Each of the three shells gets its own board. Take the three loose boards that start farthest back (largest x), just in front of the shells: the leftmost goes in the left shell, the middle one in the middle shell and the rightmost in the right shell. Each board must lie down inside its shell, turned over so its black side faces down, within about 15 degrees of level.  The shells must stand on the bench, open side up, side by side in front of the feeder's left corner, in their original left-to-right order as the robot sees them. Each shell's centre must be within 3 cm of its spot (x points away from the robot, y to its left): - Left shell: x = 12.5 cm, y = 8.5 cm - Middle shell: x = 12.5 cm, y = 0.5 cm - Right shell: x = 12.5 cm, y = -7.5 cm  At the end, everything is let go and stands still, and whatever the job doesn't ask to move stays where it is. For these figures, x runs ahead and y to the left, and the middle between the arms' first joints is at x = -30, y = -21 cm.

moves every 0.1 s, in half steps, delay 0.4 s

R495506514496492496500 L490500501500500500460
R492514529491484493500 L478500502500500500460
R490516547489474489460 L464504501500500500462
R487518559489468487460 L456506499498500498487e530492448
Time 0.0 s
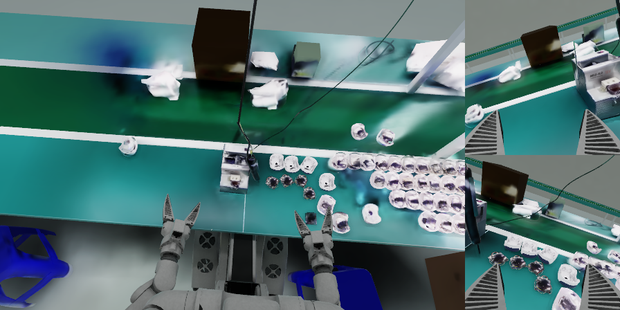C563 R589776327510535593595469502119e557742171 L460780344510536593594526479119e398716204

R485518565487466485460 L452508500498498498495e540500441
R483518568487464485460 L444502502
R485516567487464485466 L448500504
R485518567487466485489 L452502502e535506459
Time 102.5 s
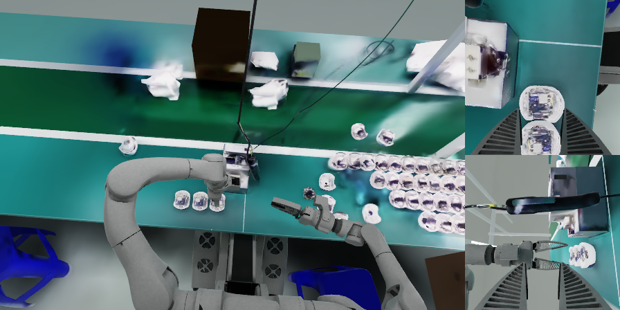C563 R555783339407503537502600499047e634751238 L492808351500600496500496400062e440668318

done
